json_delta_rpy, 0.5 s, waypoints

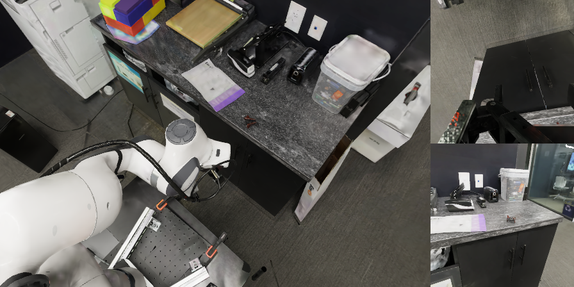R 458 32 199, 21 -6 -98, 19 98 -2, 75. Camera 215 -209 1060, 33 31 -89, 68 -73 0

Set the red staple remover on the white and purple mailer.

{"arm": {"position": {"x": 198.8, "y": 86.2, "z": -66.2}, "rotation": {"roll": -3.0, "pitch": -16.3, "yaw": -10.9}, "grip": 0.84}}
